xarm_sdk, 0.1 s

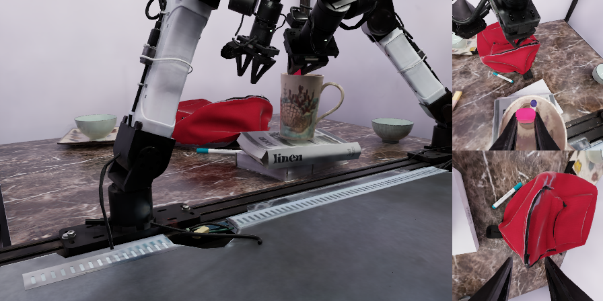R 343 -37 195, 31 16 -94, 92 19 34, 50. L 131 -21 219, 72 -19 -66, -27 -96 -1, 25. Camera -552 563 269, 83 -49 -25, -51 -86 -1
right.set_servo_cartesian([343.1, -36.7, 195.2, 160.2, -5.1, 103.4])
right.set_gripper_position(452)
left.set_servo_cartesian([130.5, -21.1, 219.3, -178.8, -48.3, -16.7])
left.set_gripper_position(230)

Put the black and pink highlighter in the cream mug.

right.set_servo_cartesian([343.1, -36.6, 194.9, 160.3, -5.1, 103.4])
right.set_gripper_position(456)
left.set_servo_cartesian([131.2, -23.6, 218.4, -180.0, -48.9, -15.7])
left.set_gripper_position(191)
